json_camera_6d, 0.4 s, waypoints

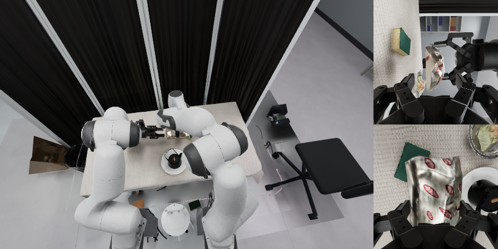R -62 45 1167, -1 63 77, 5 77 -63, 80. L -163 53 1163, 100 0 3, 2 -55 -84, 72. Camera 1133, 2 -55 -84
{"right": {"position": [-0.062, 0.045, 1.167], "rotation": [0.999, -0.031, 0.042, 0.050, 0.774, -0.631], "gripper": 0.080}, "left": {"position": [-0.163, 0.053, 1.163], "rotation": [-0.019, -0.837, 0.547, 0.022, -0.547, -0.837], "gripper": 0.072}}

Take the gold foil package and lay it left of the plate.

{"right": {"position": [-0.062, 0.045, 1.167], "rotation": [0.999, -0.031, 0.042, 0.051, 0.774, -0.631], "gripper": 0.080}, "left": {"position": [-0.102, 0.052, 1.163], "rotation": [-0.024, -0.833, 0.553, 0.025, -0.553, -0.833], "gripper": 0.072}}
